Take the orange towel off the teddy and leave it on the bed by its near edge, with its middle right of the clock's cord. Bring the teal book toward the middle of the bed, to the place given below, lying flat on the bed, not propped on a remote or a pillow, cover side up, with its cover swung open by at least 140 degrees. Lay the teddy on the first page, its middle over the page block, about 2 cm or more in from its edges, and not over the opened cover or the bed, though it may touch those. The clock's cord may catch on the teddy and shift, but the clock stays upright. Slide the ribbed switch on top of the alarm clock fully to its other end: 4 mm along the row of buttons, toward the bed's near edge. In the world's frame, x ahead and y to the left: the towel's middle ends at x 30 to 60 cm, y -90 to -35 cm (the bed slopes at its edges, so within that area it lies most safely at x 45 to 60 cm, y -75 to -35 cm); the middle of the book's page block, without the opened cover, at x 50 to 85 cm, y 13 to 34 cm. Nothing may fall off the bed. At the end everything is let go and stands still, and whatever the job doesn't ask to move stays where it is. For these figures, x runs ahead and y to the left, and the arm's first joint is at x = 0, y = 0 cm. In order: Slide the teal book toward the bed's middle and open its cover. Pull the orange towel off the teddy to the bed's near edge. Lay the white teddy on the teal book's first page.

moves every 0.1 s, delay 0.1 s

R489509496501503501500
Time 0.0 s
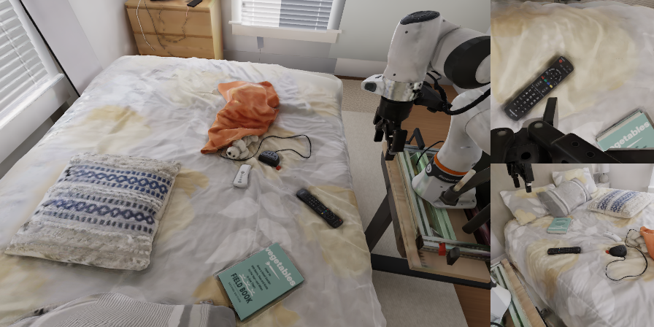C548 R601640389508598483495483401089e713555414

R478519492502506501500
R468528489503508501500
R471527490502507500500
R469529490503508500500
R465528490503509501500
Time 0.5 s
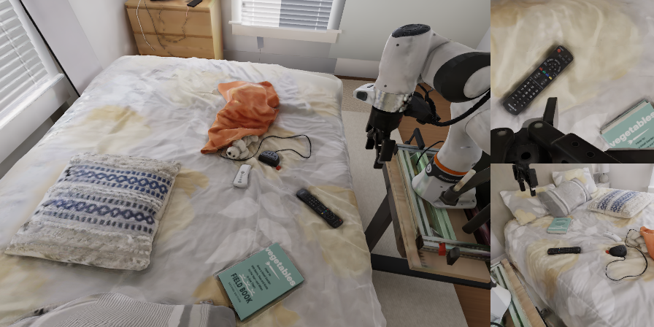C548 R594646386505599485490485402089e707554413

R461528489503510502500
R466521491503508501500
R465522492503508501500
R462523492504509501500
R458526491504510502500
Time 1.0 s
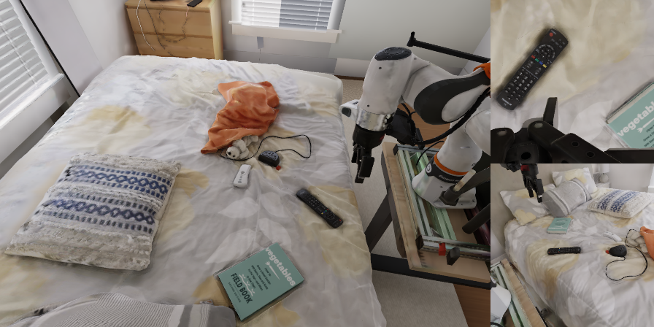C548 R584656382502599486481487403089e694552412

R464523492504508501500
R463524491504508501500
R461525491504509501500
R458527489504510501500
R464523491503508501500
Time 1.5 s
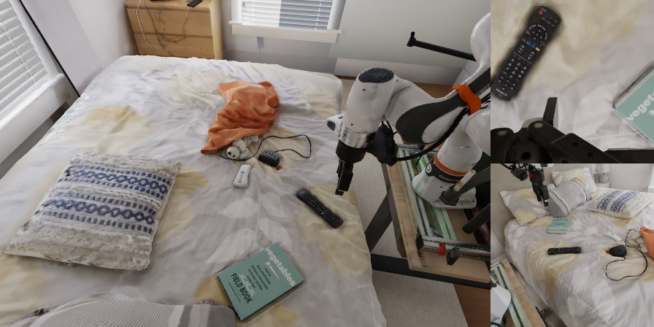C548 R573666379499600491471491405089e680552411

R463524488502509501500
R462525485502509502500
R460527482503510502500
R466522484503508502500
R466523480503509501500
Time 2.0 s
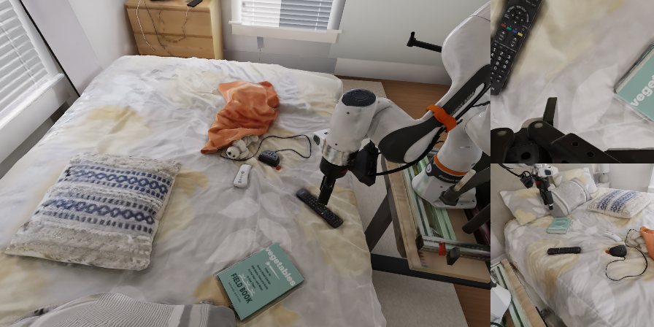C548 R562675374496600494461493408089e665555411

R466524476503510502500
R464525471503511502500
R469522474502509502500
R470522472503510502500
R469522472504512503500
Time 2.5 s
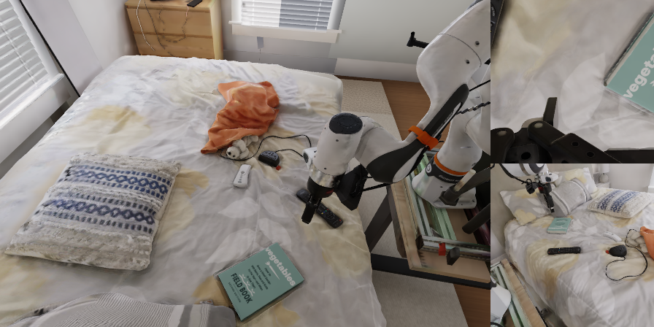C548 R553684366494600498452496413089e651560409

R467523468504513503500
R471519473503511503500
R472519470504511503500
R472519469504512503500
R472520464505513503500
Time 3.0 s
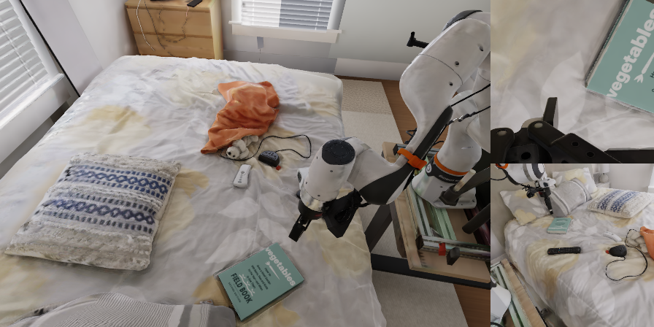C548 R545692355492600502440497420089e641567404

R477516471505511502500
R477516470505511502500
R476516469506511502500
R475517465506512503500
R478514471506510502500
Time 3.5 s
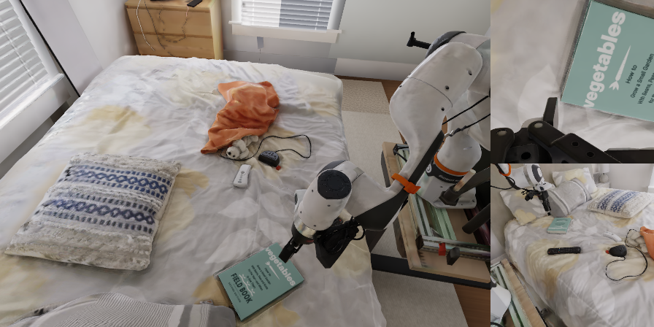C548 R539698342490599507430498428089e633576396

R478516469506511503500
R476516468506512503500
R474517466506513503500
R477515471506511503500
R478514473505509503500
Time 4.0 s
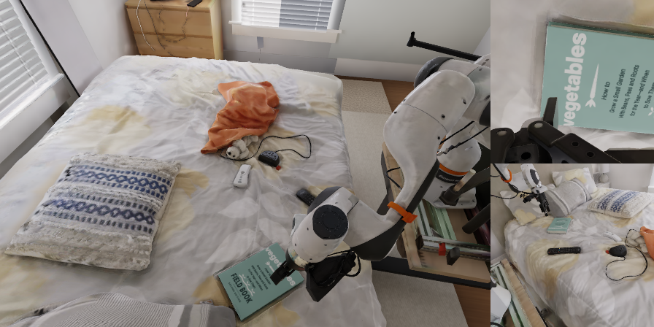C548 R534704330489599513421499438089e628587386

R479512477505508503500
R480509480505508503500
R482507483505507502500
R484505486504506502500
R486504489504505502500
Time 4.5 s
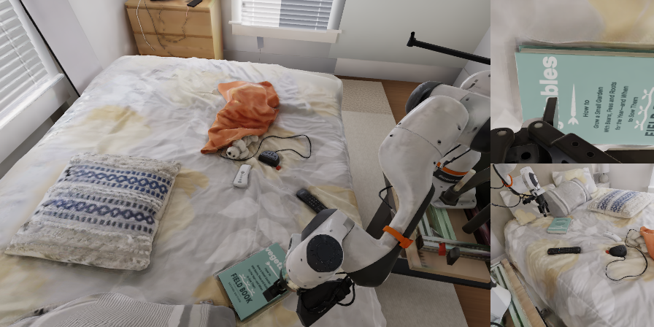C548 R530709321489598517416500445089e625597378

R487503491503505502500
R488502492503504502500
R490502492503504502500
R491501493503504502500
R492501494503503502500
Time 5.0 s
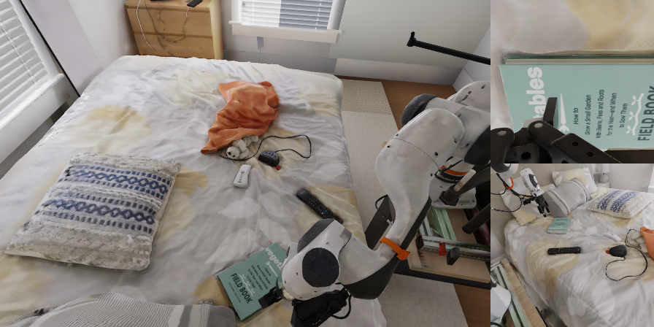C548 R527711317489598519414500448089e623604375

R493499497503503501500
R494498499503502501500
R495497501502502501500
R496497501
R496497502
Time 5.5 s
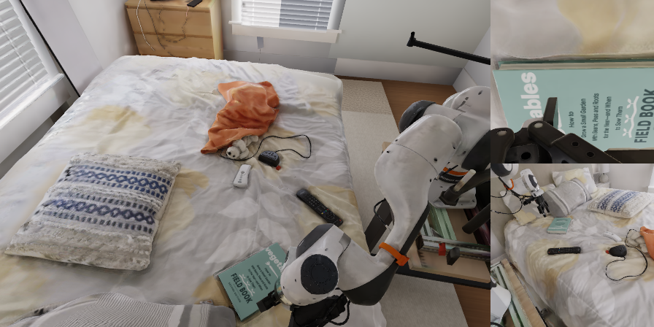C548 R526712316489597519414500449089e623607374

R497497502
R497498501
hold
hold
hold
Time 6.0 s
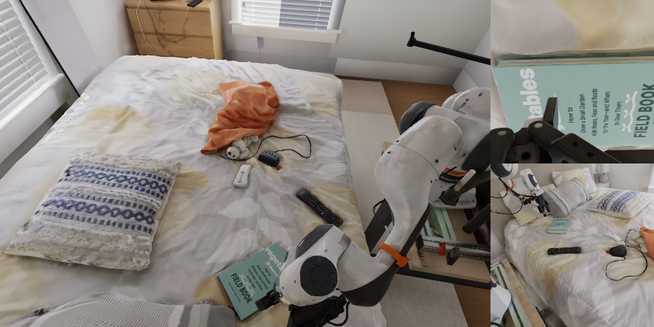C548 R526711316488597521413500451089e623608373

hold
hold
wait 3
R505514500
R509528500
R511537500
